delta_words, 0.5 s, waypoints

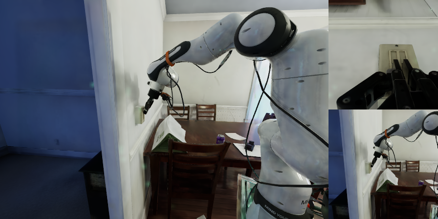R -125 185 732, -42 91 5, -11 0 -99, 11. Camera 570, 0 22 98, 100 -2 0

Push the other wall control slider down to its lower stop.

R right 1 down 15 near 2 tipaway 0 open 1
